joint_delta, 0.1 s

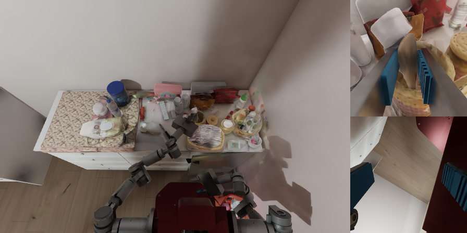R joints 120 -95 52 120 53 -106 -57, 200 -47 -7, -9 68 -72, -77 -51 -38, 74. L joints -135 -104 151 -75 5 55 -42, 616 -44 131, 76 -49 -42, -54 -84 0, 20. Camera 76 50 1128, 48 3 -88, 1 -100 -2

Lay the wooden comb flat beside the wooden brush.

R500500500500500500500501 L481498495492480521507480
